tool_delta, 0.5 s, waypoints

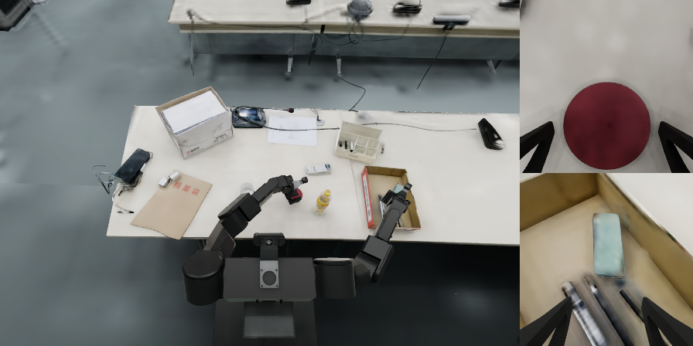R 680 1268 557, 39 77 51, 79 0 -61, 64. L 184 1331 622, 41 90 13, 31 0 -95, 99. Camera 1358, 0 87 49, 100 0 0

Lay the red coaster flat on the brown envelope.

R500500500500500500501 L493502517500500501500
